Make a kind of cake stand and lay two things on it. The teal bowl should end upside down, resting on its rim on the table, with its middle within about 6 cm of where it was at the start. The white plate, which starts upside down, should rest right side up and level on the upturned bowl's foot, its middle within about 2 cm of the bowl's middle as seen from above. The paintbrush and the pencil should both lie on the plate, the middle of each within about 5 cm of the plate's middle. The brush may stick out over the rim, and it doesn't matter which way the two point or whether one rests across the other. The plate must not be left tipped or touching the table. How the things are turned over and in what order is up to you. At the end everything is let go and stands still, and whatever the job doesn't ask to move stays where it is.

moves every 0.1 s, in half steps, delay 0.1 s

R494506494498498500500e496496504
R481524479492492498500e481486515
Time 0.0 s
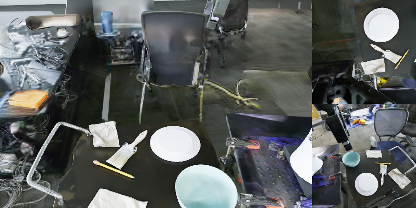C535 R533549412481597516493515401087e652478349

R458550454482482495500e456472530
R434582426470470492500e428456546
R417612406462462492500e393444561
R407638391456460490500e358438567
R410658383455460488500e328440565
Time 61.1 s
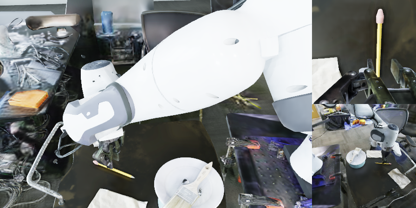C535 R463651377501600500543499590034e541524313

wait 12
R504504498
R506512498
R506514498498502500500
R506520498
R504524500e498522494
R502522502e498524492
R500526506
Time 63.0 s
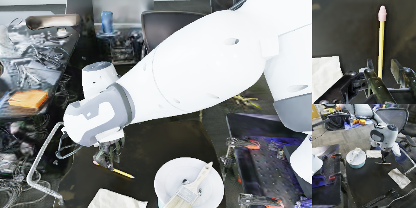C535 R463652376501600499544501590034e541524313

R501530510
R499530510
R499534510
R497536510
R495534510e495542490
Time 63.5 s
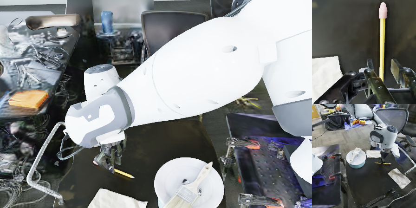C535 R464654375501600498545501589034e541526313

R491534512e495544490
R491534512504496502500
R491532512506494502500
R491532512506494502500
R491532510504492500500
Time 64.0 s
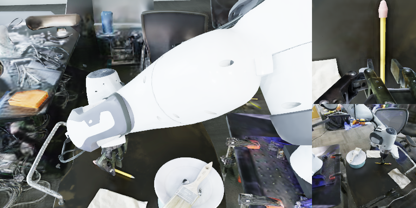C535 R465657375501600498547502588034e541528312

R491532510504492500500
R491532510504492502500
R491534512504494502500
R491534512504494502500e494546494
R489534513504494502500e494548494
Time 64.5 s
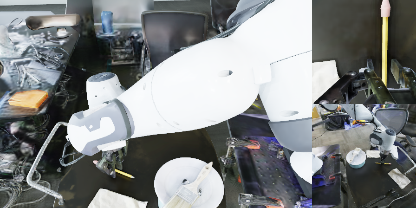C535 R465659375501600498547502588034e540530312

R489538513504492502500
R500500500500500500500
R500500500
hold
R500502506
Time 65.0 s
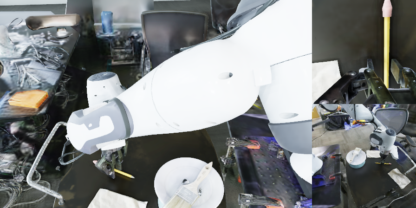C535 R464659374500600496548503588034e541531311

R500502508504500500491
R502500508504500500491e500500500
R502500508504500500481e500502498
R502502508504500500488
R502502508504500500477
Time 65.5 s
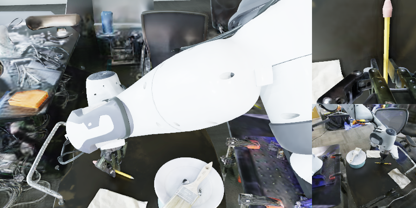C535 R464658374500600496548504588018e541530311

R502502508504500500486
R502502508504500500488
R502502508504500500493
R502502508504500500493
R502502508504500500493
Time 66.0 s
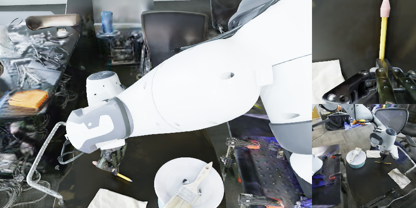C535 R464658374500600496548504588006e541530311

R502502506
R502502504
hold
hold
R500482500
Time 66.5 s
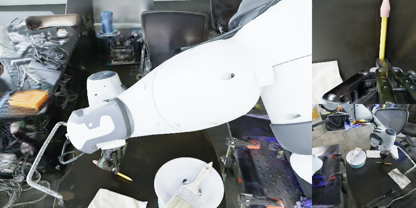C535 R464658375500600497548503588006e541530311

R500462500
R500444500
R502430496
R505442490
R507458486492500500493
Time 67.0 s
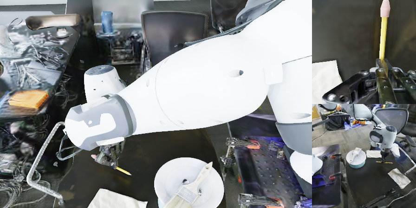C535 R463653377499600501547499588006e542529309

R509476484490500497493
R511486487490500497493e504488500
R509488488492500498493e502492500
R507488488492500498493
R501490490494500500493
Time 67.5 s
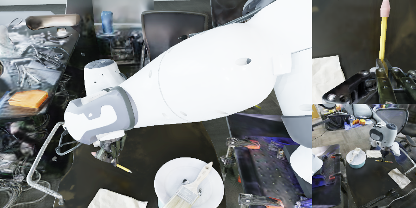C535 R464650376500600500548500588006e543526309

R500492492
R498496494
R498498496
hold
hold
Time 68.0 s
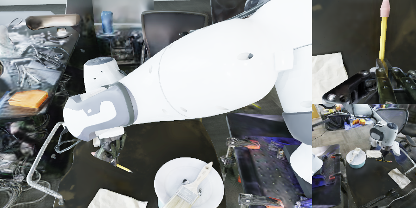C535 R464648375500600498548502588006e544525309

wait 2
R522474493500482502493
R547446484502466502493
R567422477502456502493
R580410470502450500493
R584420468502448500493
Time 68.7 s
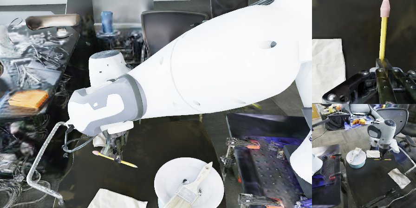C535 R469642374500600498534502594006e548520306

R584432470502446500493
R577450476502446500493
R571460482504446500493
R565468485504446502493
R559472487504446502493
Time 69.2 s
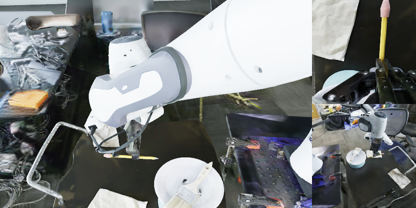C535 R484632367501600498501502600006e561508300

R555474487504444502493
R551476487504444502493
R547480484504444504493
R545482484504444504493
R545484486504444504493
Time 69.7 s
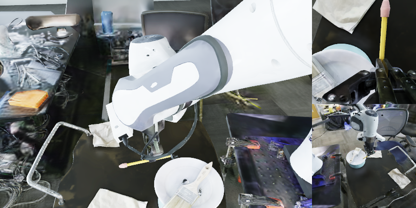C535 R496631363501600498467503594006e569501299

R543482486504446504493
R543484486504446504493
R541486486504446506493
R545498484504446506493
R547508482504446506493
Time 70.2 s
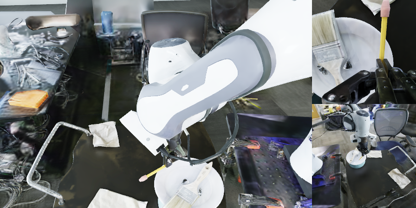C535 R507631359502600498437503578006e577495299

R537524484502458506493
R525538485502470506493e491488516
R504538494504484506493
R488532503504492506493
R475518511504496508493
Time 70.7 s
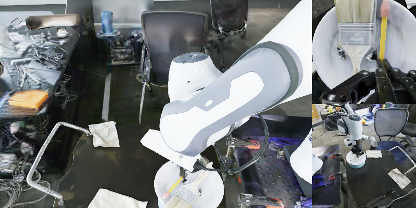C535 R518638354503600498422504562006e579492301

R469506514504498508493
R465500516504500508493
R467498514506500506493
R467498514506500506514
R469498512506500506513
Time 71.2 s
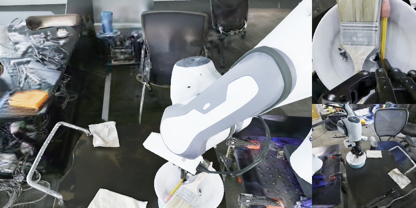C535 R518639354502600498421503561006e578492301

R473498511504500504513
R480498507
R484470505
R486444505
R484412503502500502524
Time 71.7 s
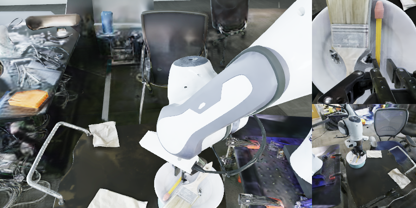C535 R515638356500600500421500561019e578492302

R486390493500502500524
R495382484496504498540
R501382480494506498534
R503386482494506496540
R501388486496506496538
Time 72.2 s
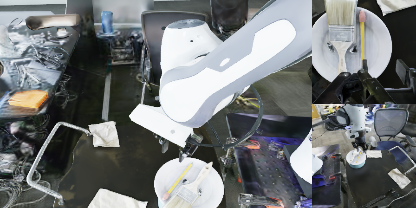C535 R509619357498600501420498560054e589484305

R505420490498504496529
R506450492502504496519
R508474494504504496510
R508484496506506494500
R508486498506506494500
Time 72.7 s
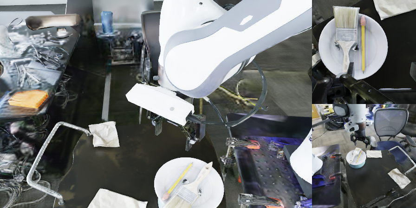C535 R508608356498600497420500560087e597481306

R508486500506504496500
R502486498504504498500
R500488498
R500494500
hold
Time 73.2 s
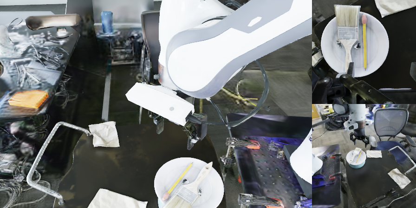C535 R509607356499600500421500561087e599482304

hold
hold
hold
hold
hold
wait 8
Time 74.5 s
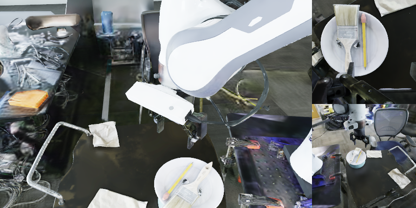C535 R509607356500600500422500562087e599482304

done
